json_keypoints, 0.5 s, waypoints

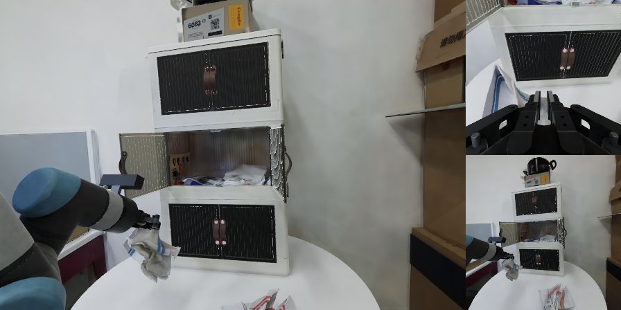R 477 34 274, 85 8 -52, 10 -100 0, 9. Camera 30 -384 487, 92 38 -8, 38 -92 -5
{"arm": {"points": [374.6, 24.2, 336.2, 475.2, 48.7, 273.8, 478.0, 20.1, 273.7]}}

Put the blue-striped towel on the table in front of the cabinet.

{"arm": {"points": [354.9, 68.9, 205.1, 449.5, 85.0, 132.3, 450.7, 64.8, 132.3]}}
